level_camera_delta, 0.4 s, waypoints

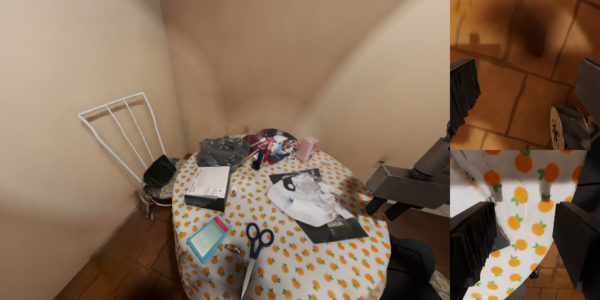R 488 444 270, 0 100 0, 95 0 -31, 43. L -447 908 48, 0 97 23, 100 1 -4, 72. Base. Camera 510, 0 60 80, 100 0 0

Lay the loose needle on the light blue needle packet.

R498523499500500501480 L500500500500500500500 B500500500
